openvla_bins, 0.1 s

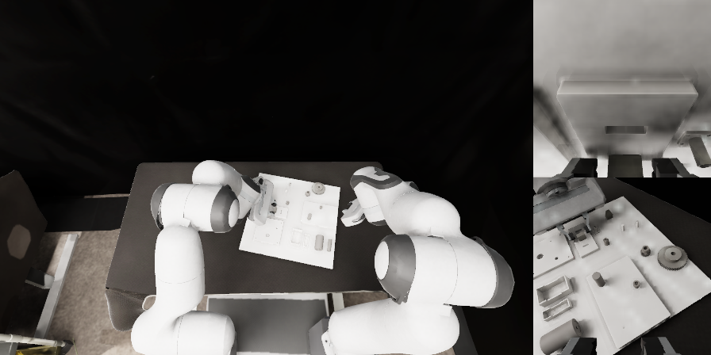R 313 116 1140, -48 25 84, 64 -56 53, 27. L 28 136 1301, 68 50 53, 21 -83 52, 33. Camera 1200, 1 -54 -84

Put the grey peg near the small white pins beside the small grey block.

128 128 128 128 128 128 92 125 125 121 130 129 132 111
